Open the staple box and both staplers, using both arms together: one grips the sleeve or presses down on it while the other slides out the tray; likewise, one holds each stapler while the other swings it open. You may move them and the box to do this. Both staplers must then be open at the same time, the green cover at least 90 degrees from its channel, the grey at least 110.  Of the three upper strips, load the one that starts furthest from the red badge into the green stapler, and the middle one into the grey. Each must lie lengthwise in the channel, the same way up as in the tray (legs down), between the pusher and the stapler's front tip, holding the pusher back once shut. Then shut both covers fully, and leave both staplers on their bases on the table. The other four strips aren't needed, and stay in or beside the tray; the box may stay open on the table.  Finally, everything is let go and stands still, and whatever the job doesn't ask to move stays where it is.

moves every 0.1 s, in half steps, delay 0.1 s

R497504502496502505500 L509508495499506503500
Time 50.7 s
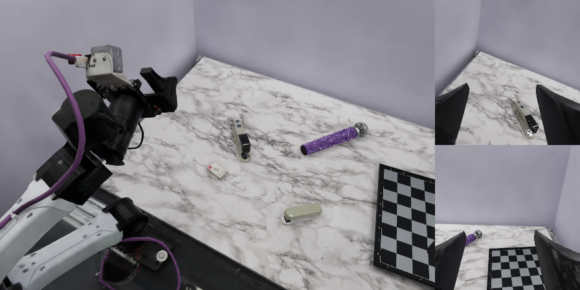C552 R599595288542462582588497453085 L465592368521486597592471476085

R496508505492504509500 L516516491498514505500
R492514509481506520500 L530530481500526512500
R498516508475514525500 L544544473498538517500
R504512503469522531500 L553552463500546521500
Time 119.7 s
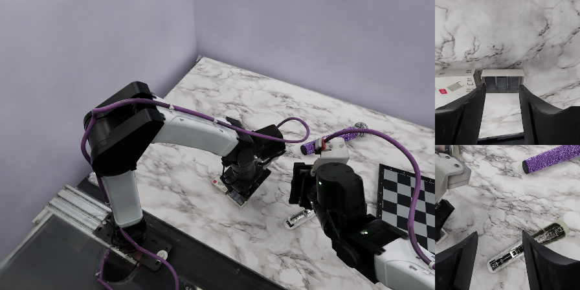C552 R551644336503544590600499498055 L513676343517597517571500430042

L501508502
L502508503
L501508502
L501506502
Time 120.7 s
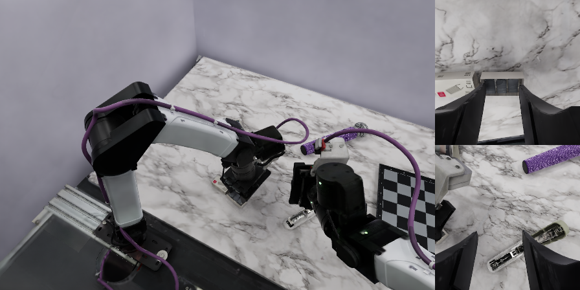C552 R551644336503544590600499498055 L513676343518597518571500430041

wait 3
L498504501
L498506501
L500506500
L500506500
L500506500
L498506501
L500506500
L500506500
L500506500
L498506501
L500504500
L500506500
L500506500
L498506501
L498506501
L500502500
L501498502
L503494501502500499500
L504492503501500497500
L505488502503500496500
L506486503
L506486503
L506486503
L506486503
L506486503
L506486503
L505486504
L506486503
L506486503
L506486503
L505486504
L506486503
L506486503
L506486503
L506484503503500494500
L506480503503500494500
L507478505503500494500
L507476505504500491500
L507476505504500491500
L509476504504500491500
L509476504504500491500
L509476504504500491500
L506478503503500494500
L506480503503500494500
L504488503
L501496502
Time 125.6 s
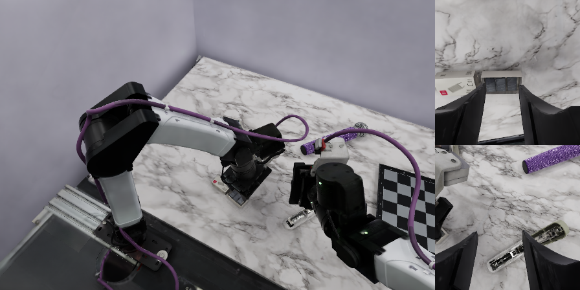C552 R551644336503544590600499498055 L514674344521596519571498430041

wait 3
L497504499497500504500
L495506498497500506500
L494510497496502509500
L491512496495502512500
L493512495495502512500
L495510496496500509500
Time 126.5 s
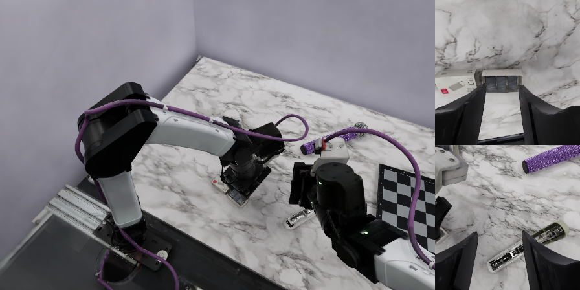C552 R551644336503544590600499498055 L513674343519596518571499430041

L499504498497500506500
hold
hold
hold
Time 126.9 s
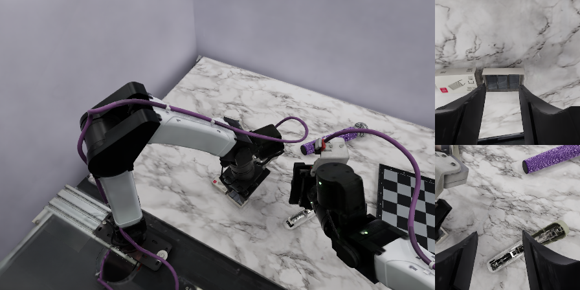C552 R551644336503544590600499498055 L513675343518597518571500430041

L503502501
hold
hold
hold
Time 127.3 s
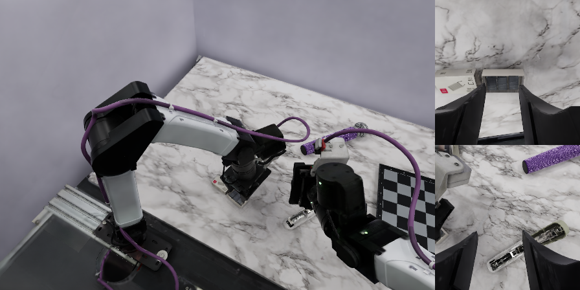C552 R551644336503544590600499498055 L513675343516597517571501430041

hold
hold
hold
L503500501
L503500498
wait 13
L501504502
L501506502
L501508502
L501510502
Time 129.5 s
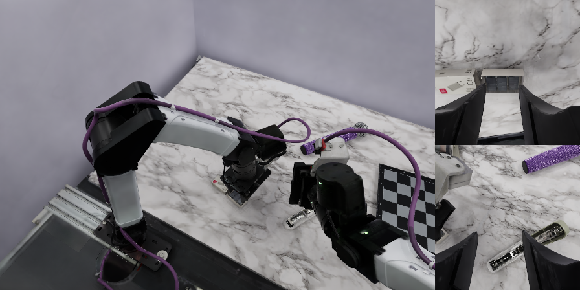C552 R551644336503544590600499498055 L513675343515597517571501430041

L501510502
L501512502
L500512500
L497512499
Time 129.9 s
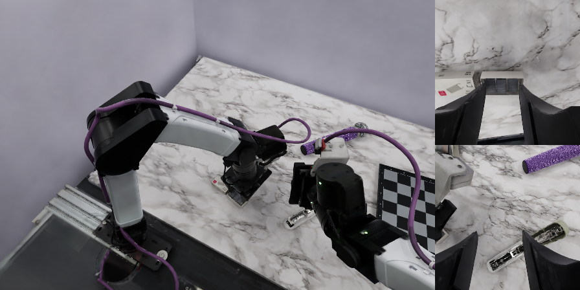C552 R551644335503544590600499498055 L514676343516597517571500430041

L496510500
L495510498
L495510498
L495510498
L495510498
L492510498
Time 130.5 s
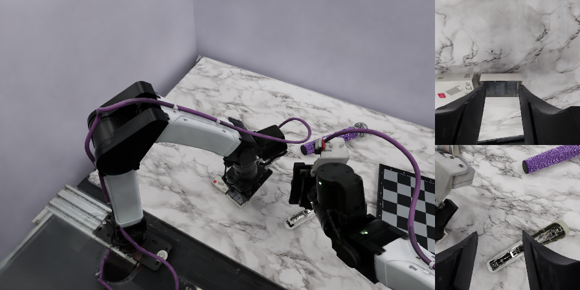C552 R551644335503544590600499498055 L514676344517597517571500430041

L491508496
L492508498
L492508498
L492508498
L491508496
L497498499501500497500
L503488501502500495500
L506482503503500494500
L509474504504500491500
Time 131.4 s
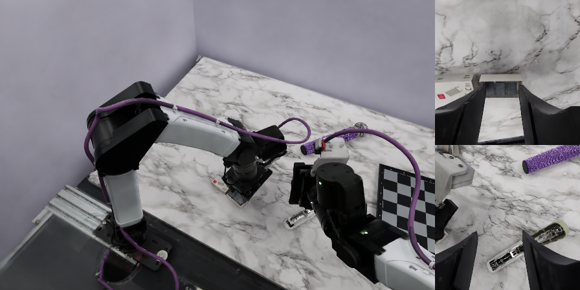C552 R551644335503544590600499498055 L514676344518597518571500430041

L509476504504500491500
L509476504504500491500
L507476505504500491500
L506476503503500494500
L506476503503500494500
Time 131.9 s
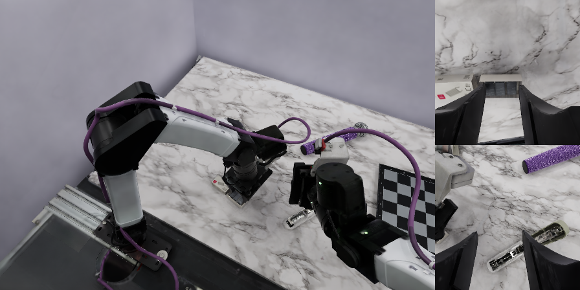C552 R551644335503544590600499498055 L514676344519597518571499430041

L506480503503500494500
L504486503
L503492501
hold
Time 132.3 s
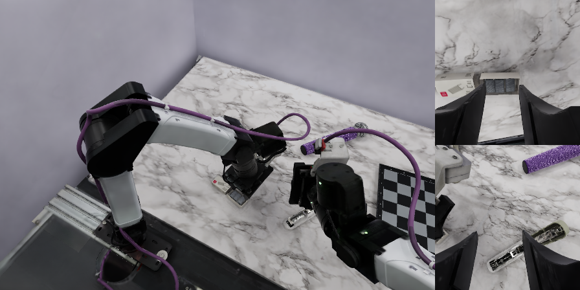C552 R551644335503544590600499498055 L515673344522596519571498430041

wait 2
L494504497497500504500
L488506495497500506500
L488506495497500506500
L484508493498500508500
L482508492496500509500
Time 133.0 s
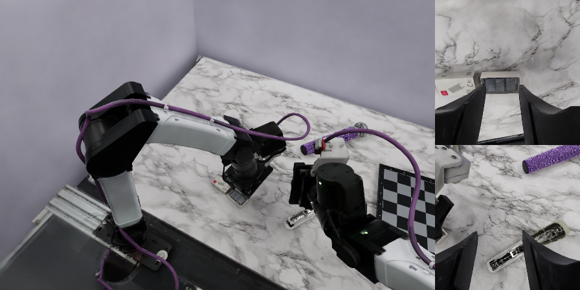C552 R551644335503544590600499498055 L515673344521596519571498430041

L483508494498500508500
L485508494497500506500
L489510497497500506500
L492512498498500505500
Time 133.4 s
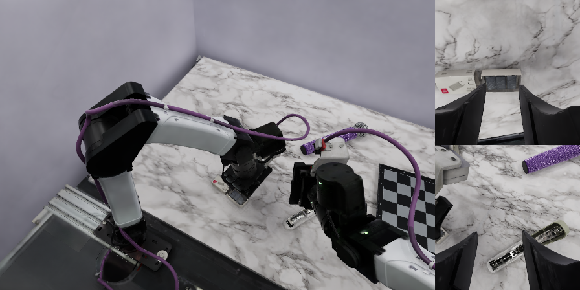C552 R551644335503544590600499498055 L514673344520596519571499430041

L492514498
L495514498
L495514498
L495514498
L495514498
L495516498
L495514498
L495512498
L497506499
hold
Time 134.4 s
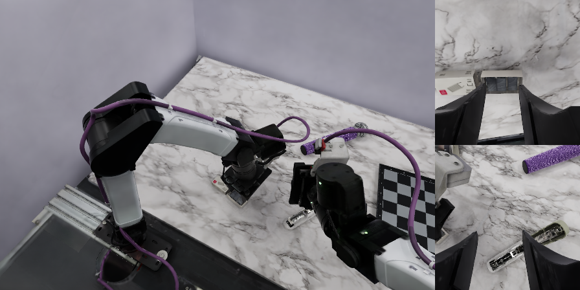C552 R551644335503544590600499498055 L514675343518597518571500430041

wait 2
L499504498
L499508498
L497510499499500503500
L497512499
L500512500
L500510500498500501500
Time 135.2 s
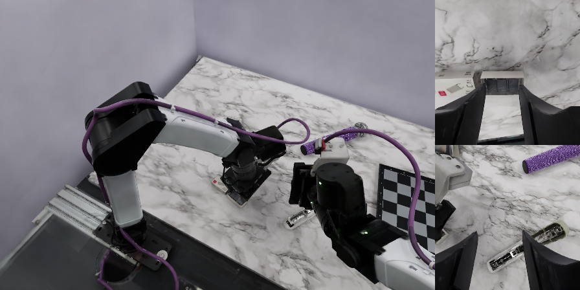C552 R551644335503544590600499498055 L513676343516597518571501430041

L503508501
L501506502
L500506500
L500504500
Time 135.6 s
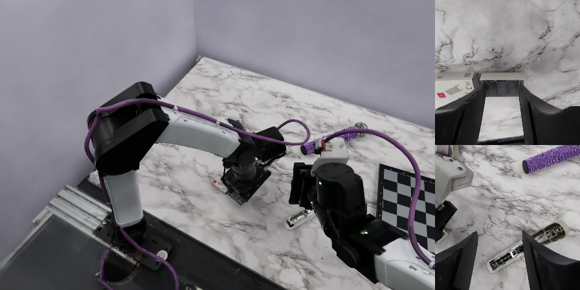C552 R551644335503544590600499498055 L513677343516597517571501430041

hold
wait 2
L502502499500500500495
L502502499498500501495
L502502499498500501495
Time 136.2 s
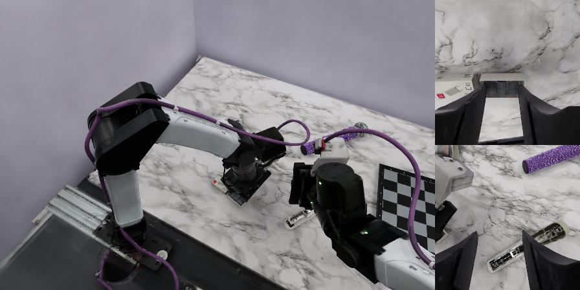C552 R551644335503544590600499498055 L513677343516597517571501430037

L500500500500500500495
L502500499500500500495
hold
L500500500500500500508
